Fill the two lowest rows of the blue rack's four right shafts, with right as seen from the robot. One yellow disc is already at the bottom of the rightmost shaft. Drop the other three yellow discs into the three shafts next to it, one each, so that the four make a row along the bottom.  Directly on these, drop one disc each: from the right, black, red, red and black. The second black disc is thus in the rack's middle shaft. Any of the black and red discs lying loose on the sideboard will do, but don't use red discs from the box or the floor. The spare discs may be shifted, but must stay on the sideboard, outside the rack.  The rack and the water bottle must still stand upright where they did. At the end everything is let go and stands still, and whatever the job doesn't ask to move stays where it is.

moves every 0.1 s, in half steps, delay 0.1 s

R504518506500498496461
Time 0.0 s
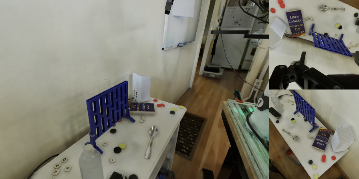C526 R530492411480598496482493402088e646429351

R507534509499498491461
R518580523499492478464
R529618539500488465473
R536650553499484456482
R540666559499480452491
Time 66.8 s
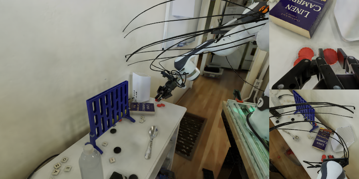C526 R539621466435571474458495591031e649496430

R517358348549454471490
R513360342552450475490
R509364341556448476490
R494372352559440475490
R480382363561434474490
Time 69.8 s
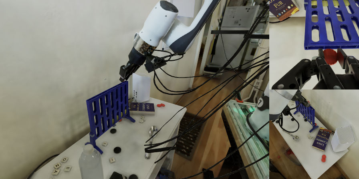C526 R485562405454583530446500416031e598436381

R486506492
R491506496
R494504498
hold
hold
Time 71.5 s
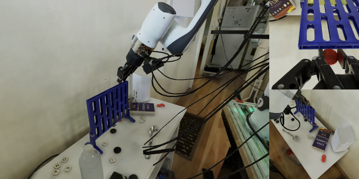C526 R482563404453583529447500415031e596437383

R502514501
R499516502
R497514501
R497514501
R498512499
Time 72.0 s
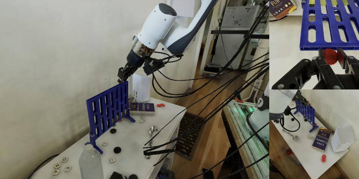C526 R483563404453583530447501415031e596437383

R496512500
R496512500
R496512500
R496510500
R495506502
R495502502
R497502501
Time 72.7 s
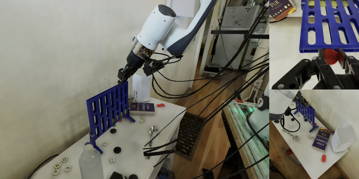C526 R483565404453583530447500415031e596438384

hold
hold
hold
R500502496
R502502496
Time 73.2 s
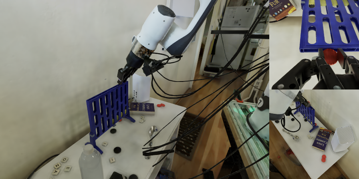C526 R482565405453583530447500415031e596438385

R502502496
R502502496
R502502496
R502502496
R502502496500500500518
R502500496500500500518
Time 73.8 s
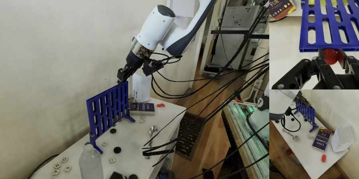C526 R482565405453583530447500415031e595438384

R503498497500500500518
R502494501500500500511
R507486505499504502500
R512480507497508501500
R537474509489524500500
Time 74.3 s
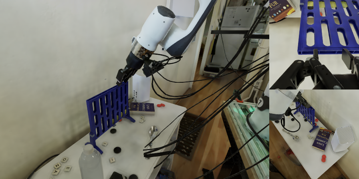C526 R483566404453584529447500415049e595438384

R560468513482538497500
R592480524475552493500
R617490533469558491500
R635518540461564490500
R643542546456568490500
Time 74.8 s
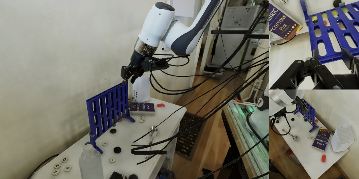C526 R493567406465590525425489435049e599436382

R643560548453570493500
R636568548451570497500
R623564542452572501500
R611560535452572506500
R598550529452574510500
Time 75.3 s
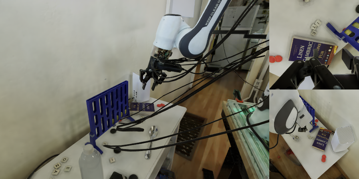C526 R519579415479597509404481481049e607435386

R590544528453576513500e564518560
R582538531454578515500e573524564
R579536534456578516500
R570538545455576518500
R561544555455576520500
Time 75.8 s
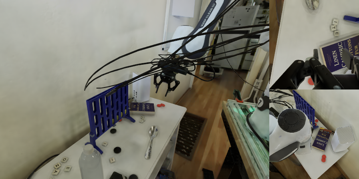C526 R537589421475596492409479536049e618440398

R544560575449574524500
R528572592445570527500
R510584609443562532500
R500594617439554535500
R494594621442548545500
